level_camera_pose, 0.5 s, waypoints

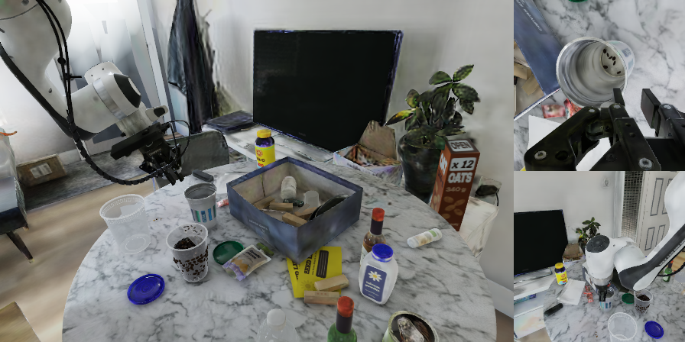R -264 413 751, 39 92 -2, -92 39 -4, 24. Camera 579, -3 47 88, 100 7 0
R434603438539592498408539496024

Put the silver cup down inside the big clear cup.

R440618437539592500408539499024
